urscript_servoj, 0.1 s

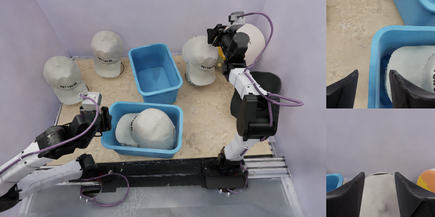R joints -2 94 72 32 -14 10, 535 -276 361, 97 20 15, 22 -97 -13, 46. L joints -58 35 47 -52 -44 -31, 181 208 237, 88 -12 -47, -12 -99 2, 46. Camera -171 -28 893, 50 -1 -87, -4 -100 -1
servoj([-0.0351, 1.6448, 1.2610, 0.5627, -0.2471, 0.1729]) # right
rq_move(125) # right
servoj([-1.0203, 0.6109, 0.8273, -0.9018, -0.7662, -0.5423]) # left
rq_move(125) # left

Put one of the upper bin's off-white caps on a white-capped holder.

servoj([-0.0348, 1.6524, 1.2623, 0.5584, -0.2465, 0.1741]) # right
servoj([-0.9894, 0.6011, 0.8477, -0.8872, -0.7007, -0.4732]) # left
rq_move(124) # left
